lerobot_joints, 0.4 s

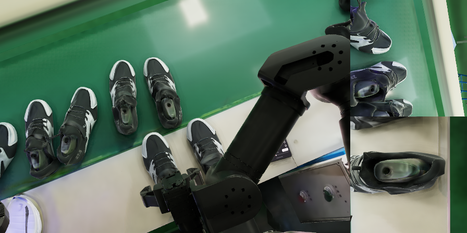R joints -92 -19 116 -140 34 37 85, 252 23 127, 30 1 -96, 0 100 1, 94. L joints 26 27 46 -132 14 52 -52, 373 440 165, 78 -30 -56, -36 -93 0, 94. Camera 207 25 943, 23 -9 -97, -38 -92 0
{"right_j1.pos": -91.9, "right_j2.pos": -18.5, "right_j3.pos": 115.8, "right_j4.pos": -139.9, "right_j5.pos": 34.1, "right_j6.pos": 37.0, "right_j7.pos": 84.9, "right_grip.pos": 100, "left_j1.pos": 26.3, "left_j2.pos": 26.6, "left_j3.pos": 45.6, "left_j4.pos": -132.1, "left_j5.pos": 14.5, "left_j6.pos": 51.6, "left_j7.pos": -52.4, "left_grip.pos": 100}

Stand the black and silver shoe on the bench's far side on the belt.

{"right_j1.pos": -90.7, "right_j2.pos": -18.2, "right_j3.pos": 118.3, "right_j4.pos": -137.5, "right_j5.pos": 35.4, "right_j6.pos": 36.4, "right_j7.pos": 82.6, "right_grip.pos": 100, "left_j1.pos": 26.3, "left_j2.pos": 26.6, "left_j3.pos": 45.6, "left_j4.pos": -132.1, "left_j5.pos": 14.5, "left_j6.pos": 51.6, "left_j7.pos": -52.4, "left_grip.pos": 100}
